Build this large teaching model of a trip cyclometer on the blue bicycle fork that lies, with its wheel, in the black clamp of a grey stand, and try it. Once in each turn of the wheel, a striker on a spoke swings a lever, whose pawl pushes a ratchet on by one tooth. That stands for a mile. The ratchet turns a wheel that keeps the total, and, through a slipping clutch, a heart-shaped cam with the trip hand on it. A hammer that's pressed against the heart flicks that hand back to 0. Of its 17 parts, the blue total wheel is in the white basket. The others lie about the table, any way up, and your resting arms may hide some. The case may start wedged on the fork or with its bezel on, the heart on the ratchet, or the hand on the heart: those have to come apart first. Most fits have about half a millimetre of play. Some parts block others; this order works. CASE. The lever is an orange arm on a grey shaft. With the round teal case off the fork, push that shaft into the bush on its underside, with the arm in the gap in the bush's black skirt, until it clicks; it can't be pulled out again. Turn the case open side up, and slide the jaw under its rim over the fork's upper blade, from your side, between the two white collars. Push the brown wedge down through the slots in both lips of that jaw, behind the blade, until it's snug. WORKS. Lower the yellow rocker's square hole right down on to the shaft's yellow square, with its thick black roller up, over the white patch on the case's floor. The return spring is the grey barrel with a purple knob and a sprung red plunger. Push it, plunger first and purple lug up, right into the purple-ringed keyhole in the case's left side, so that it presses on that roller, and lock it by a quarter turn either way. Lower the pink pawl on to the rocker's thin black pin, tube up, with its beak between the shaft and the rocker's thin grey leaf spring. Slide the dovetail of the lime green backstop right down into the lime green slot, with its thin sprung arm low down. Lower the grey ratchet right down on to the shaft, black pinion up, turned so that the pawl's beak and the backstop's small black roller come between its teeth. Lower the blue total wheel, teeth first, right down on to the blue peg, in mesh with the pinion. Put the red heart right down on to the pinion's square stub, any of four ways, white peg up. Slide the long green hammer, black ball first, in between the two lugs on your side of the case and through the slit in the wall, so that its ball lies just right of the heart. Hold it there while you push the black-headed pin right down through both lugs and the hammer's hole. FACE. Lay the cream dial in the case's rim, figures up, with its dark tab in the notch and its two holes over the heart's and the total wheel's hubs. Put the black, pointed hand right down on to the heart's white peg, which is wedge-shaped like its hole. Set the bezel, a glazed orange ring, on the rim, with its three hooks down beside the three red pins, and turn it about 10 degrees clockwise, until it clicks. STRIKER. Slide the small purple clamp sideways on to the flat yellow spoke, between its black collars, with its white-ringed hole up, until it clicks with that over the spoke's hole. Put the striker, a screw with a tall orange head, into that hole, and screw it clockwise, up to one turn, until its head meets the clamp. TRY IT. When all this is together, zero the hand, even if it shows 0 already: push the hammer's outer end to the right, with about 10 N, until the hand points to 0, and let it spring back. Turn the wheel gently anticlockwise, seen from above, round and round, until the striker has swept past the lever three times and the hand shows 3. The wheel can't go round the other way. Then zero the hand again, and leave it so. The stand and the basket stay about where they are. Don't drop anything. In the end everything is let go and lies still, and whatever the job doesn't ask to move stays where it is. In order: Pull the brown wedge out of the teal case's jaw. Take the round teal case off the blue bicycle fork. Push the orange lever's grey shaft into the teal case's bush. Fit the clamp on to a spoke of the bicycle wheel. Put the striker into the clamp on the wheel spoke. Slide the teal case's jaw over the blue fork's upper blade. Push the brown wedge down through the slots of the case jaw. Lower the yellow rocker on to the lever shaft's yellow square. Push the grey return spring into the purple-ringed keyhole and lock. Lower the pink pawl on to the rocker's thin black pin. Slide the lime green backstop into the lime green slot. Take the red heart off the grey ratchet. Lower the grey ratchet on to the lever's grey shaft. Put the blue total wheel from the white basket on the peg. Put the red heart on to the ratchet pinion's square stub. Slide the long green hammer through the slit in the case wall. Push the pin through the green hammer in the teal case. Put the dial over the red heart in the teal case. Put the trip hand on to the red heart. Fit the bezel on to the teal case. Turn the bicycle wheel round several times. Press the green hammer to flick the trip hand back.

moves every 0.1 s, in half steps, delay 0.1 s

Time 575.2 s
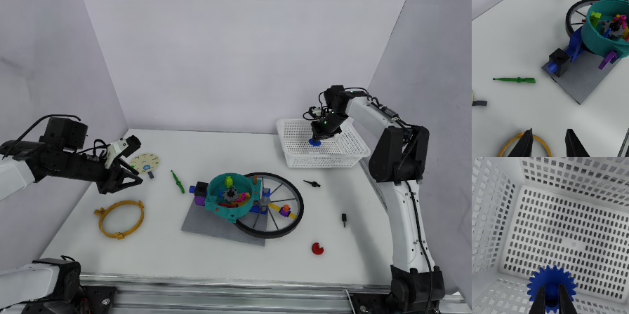C541 R582638437488590541595499530012 L436616361561568541556500417025

R401370508536486507490
R407372508535488509490
R412374501533488508490
R415370498533490510490
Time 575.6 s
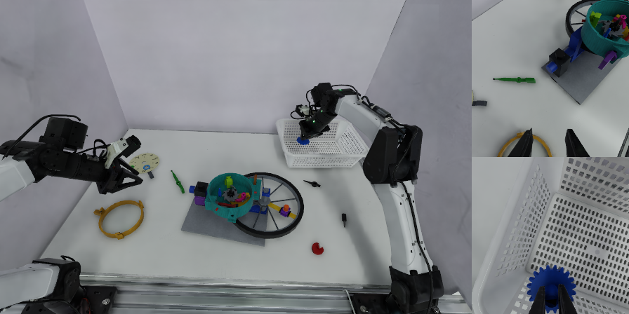C541 R568635434484590542592499539012 L436616361561568541556500417025

R441370503533494510490
R435366501534494511490
R456372509534498511490
R444370500534496513490
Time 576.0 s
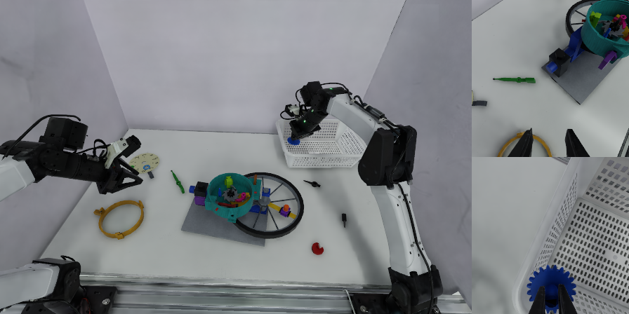C541 R558633431481589541589499545012 L436616361561568541556500417025

R429370490534492513490
R415370481531490514490
R428378486529492513490
R430384482527492512490
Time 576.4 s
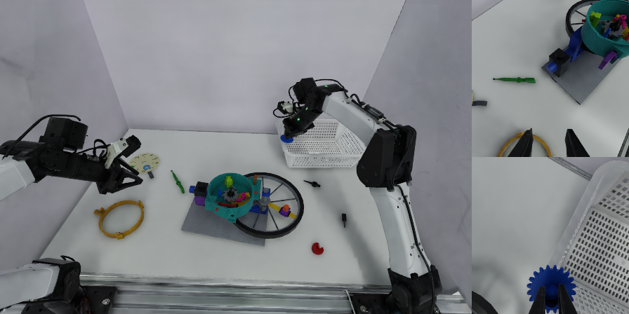C541 R549628427478588542587498550012 L436616361561568541556500417025

R434386482527492514490
R424378476529490515490
R439376486530494516490
R432370476532492518490
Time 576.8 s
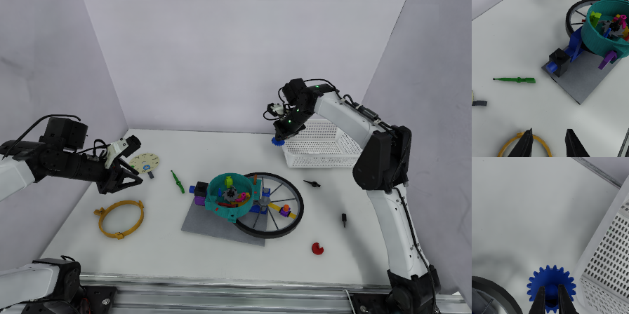C541 R540627421475589539583499556012 L436616361561568541556500417025

R433368473532492518490
R430370465530490518490
R423382454528488517490
R422394447523488517490
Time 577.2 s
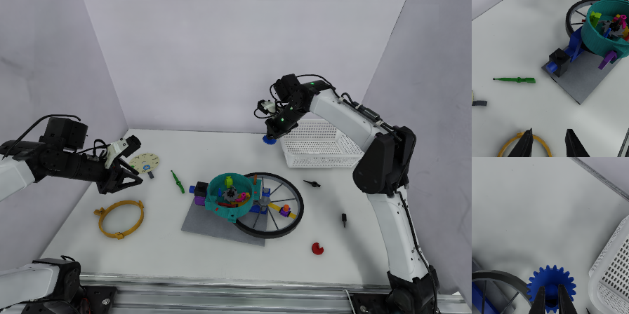C541 R530620415470586541579498561012 L436616361561568541556500417025

R432404449520490516490
R435404452520490516490
R437408451518490515490
R440412450518490515490
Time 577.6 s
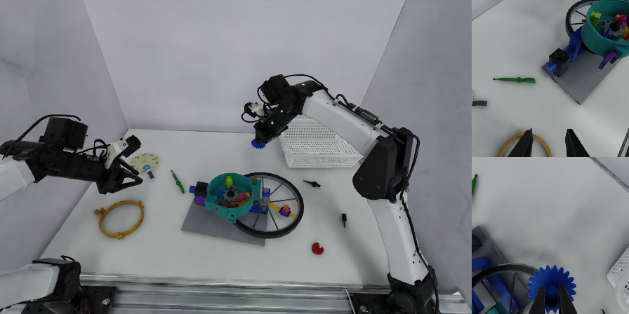C541 R520618405467587537573499568012 L436616361561568541556500417025

R436414444516488515490
R435416441516488515490
R440420443514490514490
R440426443512490513490
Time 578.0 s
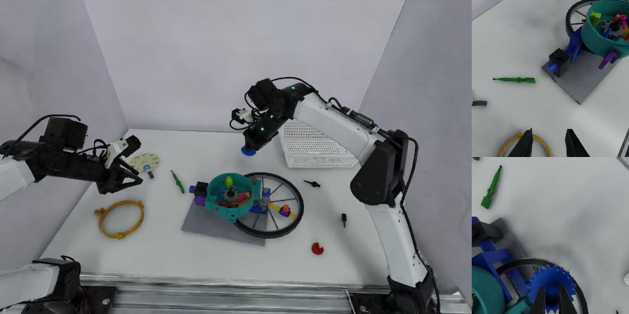C541 R510618393465588532566499575012 L436616361561568541556500417025

R440432443510490512490
R443434448510492512490
R441446448509490510490
R441462448506490507490
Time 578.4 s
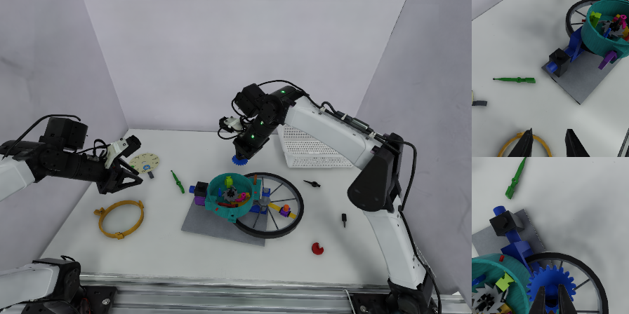C541 R504618383465590527560500580012 L436616361561568541556500417025

R441480446503490503490
R445496443500490500490
R453500444498490499490
R458492452499492502490
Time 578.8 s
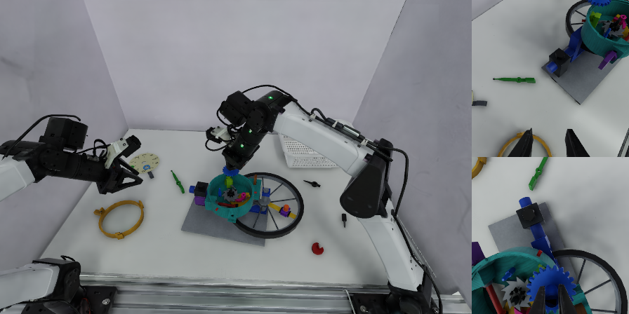C541 R497620372468592520553500585012 L436616361561568541556500417025

R462482464502496505490
R467472479505498508490
R471474485507500511490
R471476491508500512490
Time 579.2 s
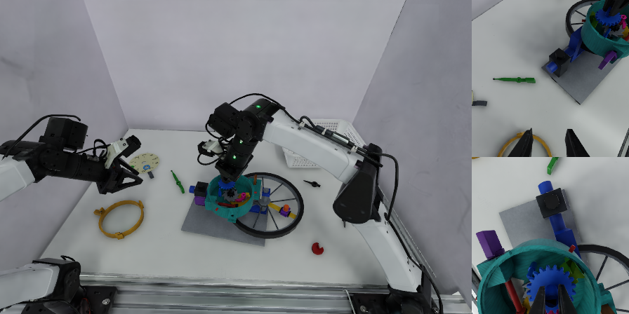C541 R495624364472595514549501587012 L436616361561568541556500417025

R472478494508500512490
R472480496508500512490
R471482491507500511490
R471486487507500511490
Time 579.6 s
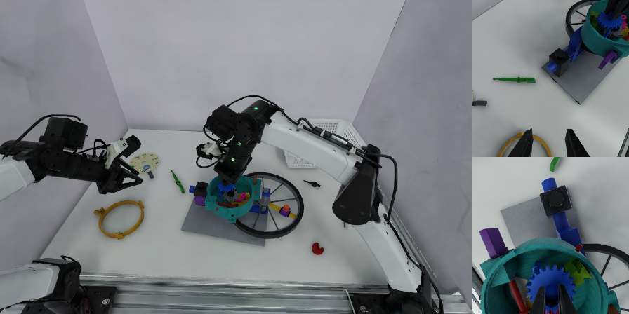C541 R494625363473595515548500588012 L436616361561568541556500417025

R470492484505498510490
R468494484503498510490
R470494484503498510490
R470494484500498511490
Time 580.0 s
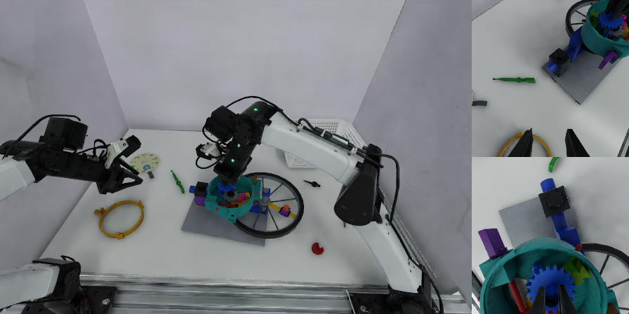C541 R494625363474595517549498587012 L436616361561568541556500417025

R470494484500498511490
R470494484500498511490
R470494484500498511490
R471494485500498511490
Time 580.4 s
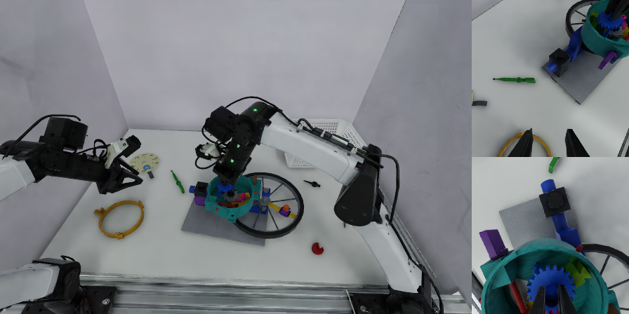C541 R493625363473595517549498587012 L436616361561568541556500417025

R482494491499498508490
R494492498
R498492499
R500492500
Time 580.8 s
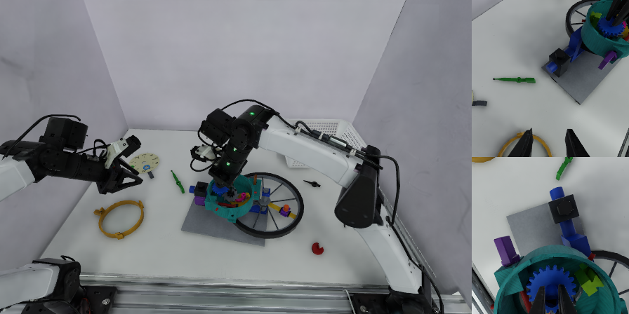C541 R490625361471594517548499588012 L436616361561568541556500417025

R501494503
R502492505
R507488505
R505488504
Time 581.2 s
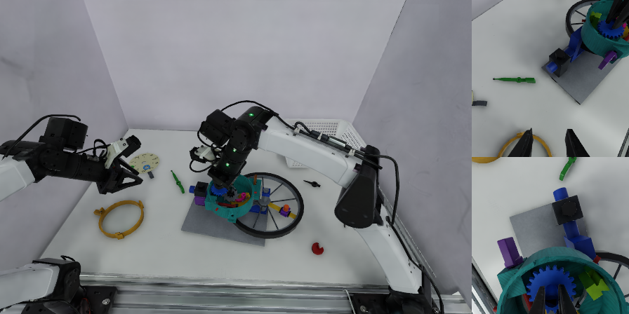C541 R490625361470594516547501588012 L436616361561568541556500417025

R505488504
R505488504
R505488504
R505496504
R504502506
R503502503
R503508503502502501490
R503512503
R503508503501504503490
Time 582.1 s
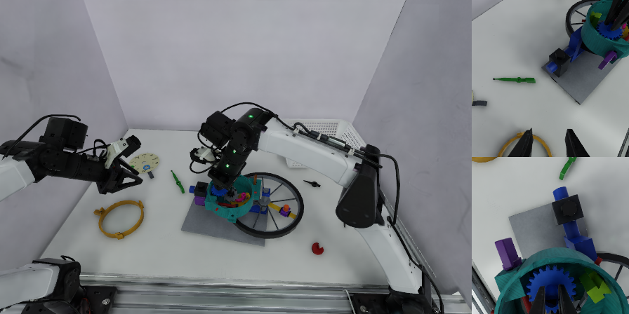C541 R490627361470594516547501588012 L436616361561568541556500417025

R503504503
R503502503
R503502503
R503500503
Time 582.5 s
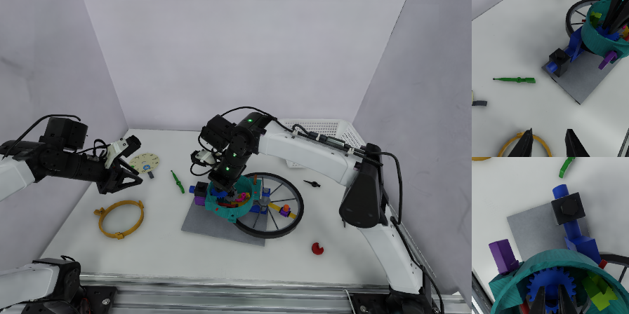C541 R490629361469594516548501588012 L436616361561568541556500417025

R503502503
R503500503
R503500503
R503502503
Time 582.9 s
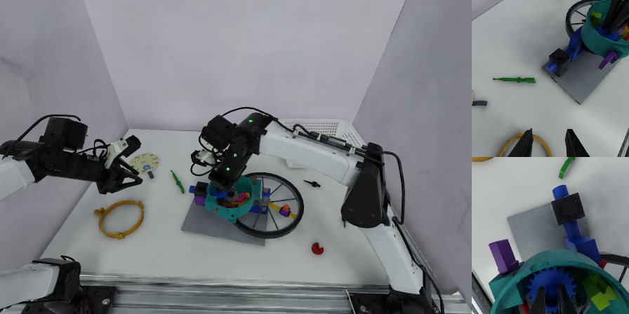C541 R490629361469594516548501588012 L436616361561568541556500417025

R503502503
R503502503
R503502503
R503502503
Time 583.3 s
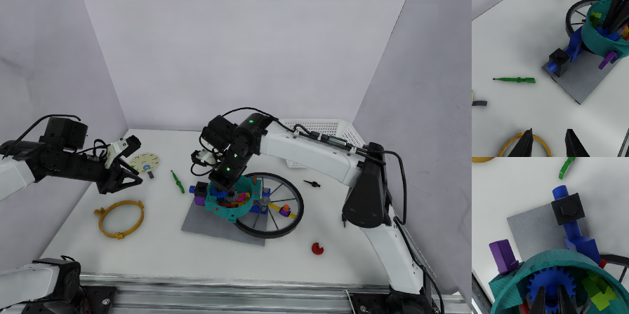C541 R490629361468593516548501588012 L436616361561568541556500417025

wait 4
R503496503500502500514
R504492501500500500510
R509476499500500500508
R510460495
R512432492
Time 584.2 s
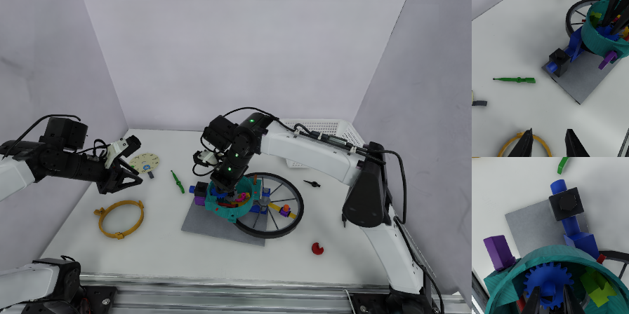C541 R492630360471594515549501587022 L436616361561568541556500417025

R512404490506500507500
R506408496507500511500
R503432497507500509500
R501462496504500506500
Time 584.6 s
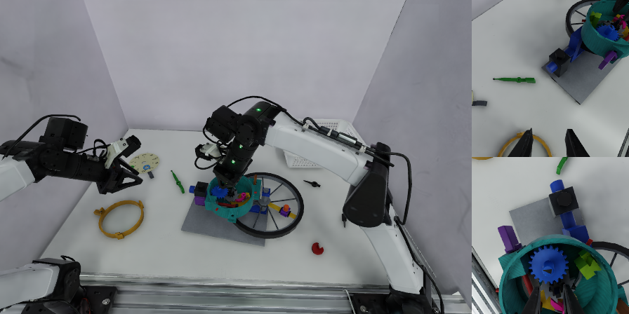C541 R494621359471594515549501587021 L436616361561568541556500417025

R496472500504498506500
R493474502506498507500
R490472503506498507500
R490472505505498508500
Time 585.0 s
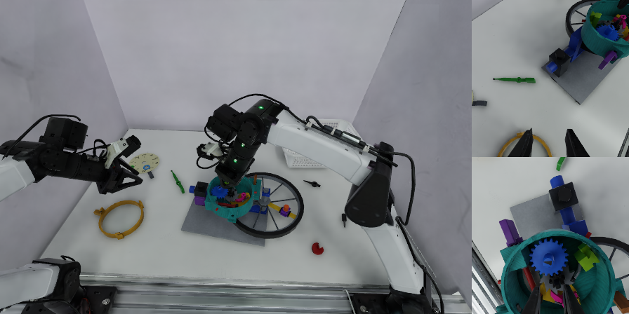C541 R495621359472595514549501587021 L436616361561568541556500417025

R490474505505498508500
R493488502
R496496500
R496498500
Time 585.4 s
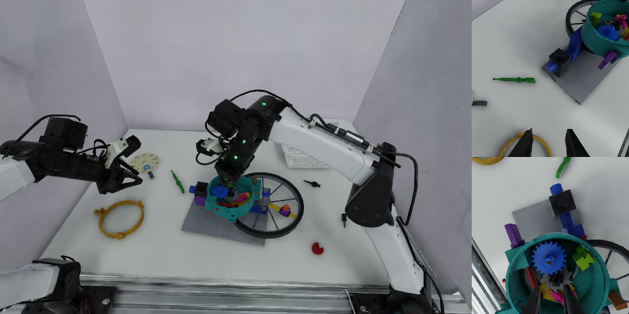C541 R494618359469594516549501587021 L436616361561568541556500417025

R496498500
R496498500
R496500500
R497504501
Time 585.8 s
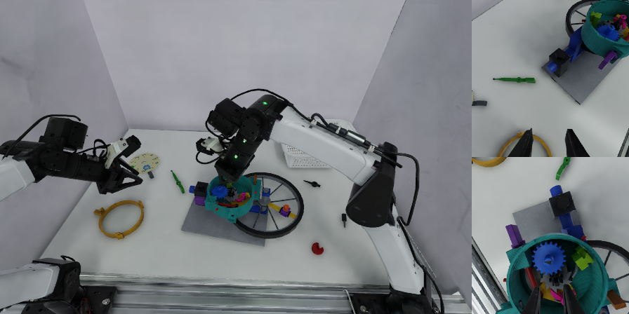C541 R494617359468593517549501587021 L436616361561568541556500417024

R498504499
R499504497
R501506498
R501506496
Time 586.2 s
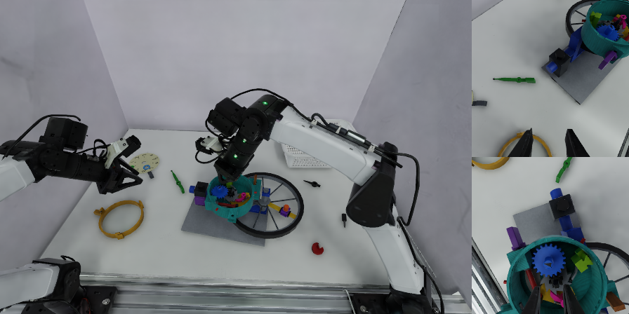C541 R494617359467593517549501587021 L436616361561568541556500417024

R501506498
R501504498
hold
hold
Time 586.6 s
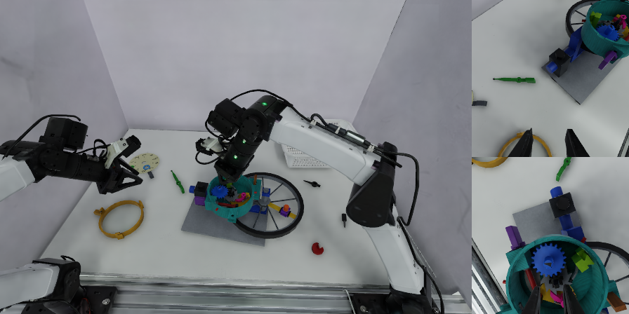C541 R494618359468593517549501587021 L436616361561568541556500417024

R529504507500490494509
R558506516502480490509
R577506523502474488507
R589502529504470491511
R588500527503466493510
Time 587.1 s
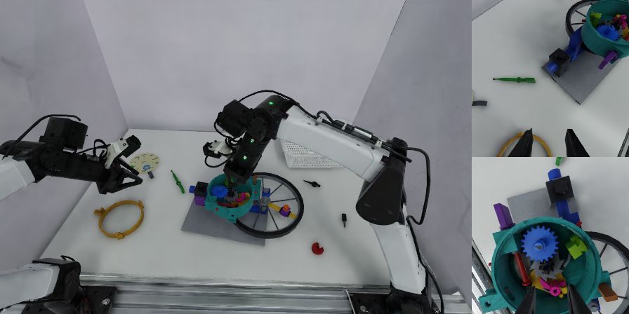C541 R502619360472595513542499591032 L436616361561568541556500417024

R581508518501464492506
R580514509501462492510
R582518503500460494510
R586520498498460493507
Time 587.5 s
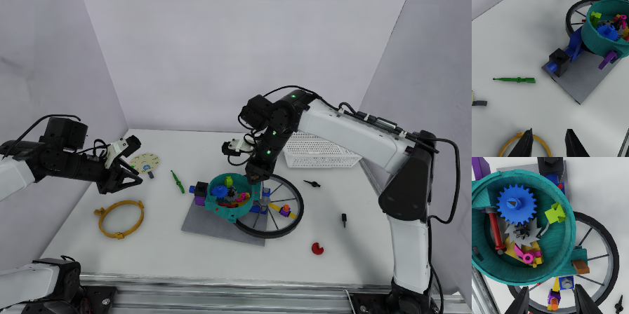C541 R516620363474596510528498596046 L436616361561568541556500417024

R584518493499460497500
R580520485500460500500
R572524478498462499500
R569526475497462501500
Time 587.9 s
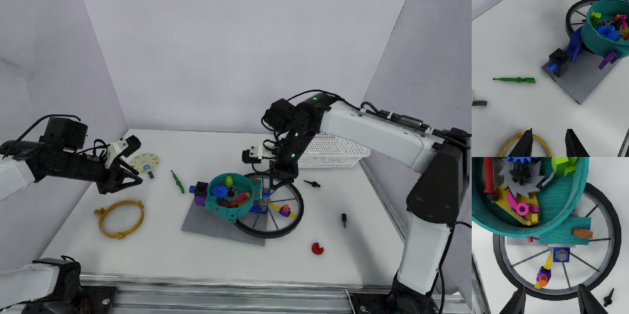C541 R531623362476597505512498599049 L436616361561568541556500417024

R567528474499462504500
R563532475497464503500
R564534471497464503500
R563534470496464505500
